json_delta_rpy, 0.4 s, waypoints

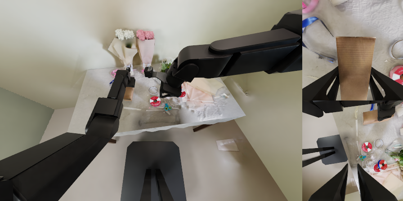R 430 -25 324, 6 30 -95, 98 -17 0, 23. L 662 197 98, 28 0 -96, -5 -100 -2, 57. Base. Camera 218 25 630, 50 0 -86, 0 -100 0

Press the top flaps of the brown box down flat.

{"right": {"position": {"x": -1.0, "y": -0.9, "z": 0.6}, "rotation": {"roll": -0.5, "pitch": 0.5, "yaw": 0.0}, "grip": 0.24}, "left": {"position": {"x": -2.0, "y": 10.0, "z": -32.0}, "rotation": {"roll": 1.0, "pitch": 7.9, "yaw": 1.4}, "grip": 0.54}, "base": {"forward": -0.2, "left": 0.0, "turn_left": 0.0}}
